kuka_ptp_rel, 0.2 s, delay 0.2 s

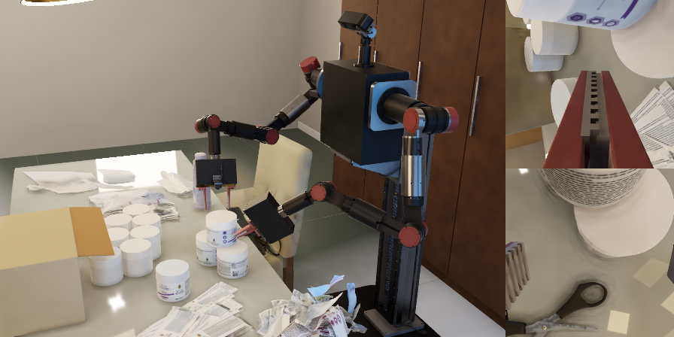R joints 150 -103 -91 -47 19 97 -67, 510 -56 173, 10 44 -89, 99 -14 4, 70. L joints -94 -76 137 -114 3 52 61, 499 156 164, 67 -48 -56, -55 18 -81, 0. Camera 985 1617 941, -32 -88 -34, -94 34 0

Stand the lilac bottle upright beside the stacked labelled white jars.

R: PTP_REL {A1 -1.60, A2 4.36, A3 4.28, A4 -8.81, A5 3.55, A6 7.08, A7 0.30}
L: PTP_REL {A1 5.65, A2 -1.66, A3 -5.81, A4 -5.36, A5 0.64, A6 1.28, A7 -6.67}
L: GRIP(61.4)
